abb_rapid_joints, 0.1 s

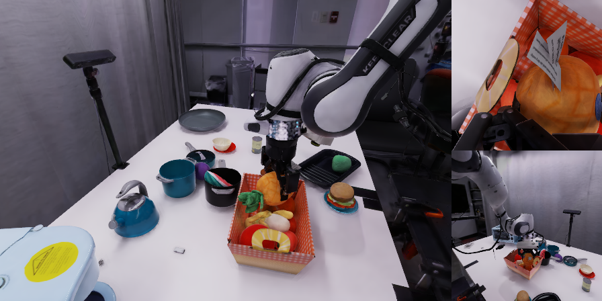R joints 0 25 0 -126 1 151 -38, 549 -2 108, -1 0 -100, -61 79 1, 76. Camera 518 512 525, 27 -81 -51, -95 -32 0
MoveAbsJ [-0.4,24.9,0.1,-126.0,0.6,150.6,-38.1], vmax, fine, tool0;
g_MoveTo 76.0;

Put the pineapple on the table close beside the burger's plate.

MoveAbsJ [-0.4,24.8,0.2,-126.0,0.6,151.0,-38.3], vmax, fine, tool0;
g_MoveTo 36.2;
